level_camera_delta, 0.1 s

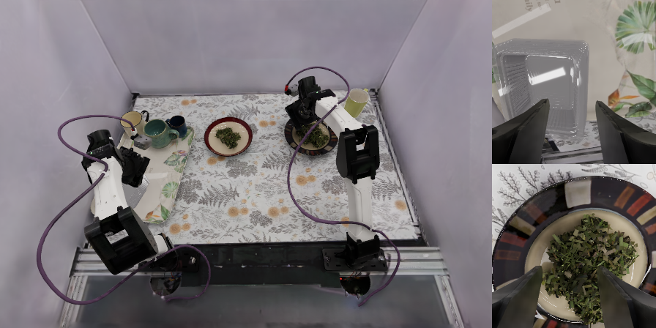R 209 872 708, -13 87 47, 86 -14 48, 52. L -397 802 428, 2 90 44, 92 16 -37, 43. Camera 944, -2 86 51, 100 2 0

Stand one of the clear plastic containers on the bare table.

R500500500500500500499 L499513493499500500499
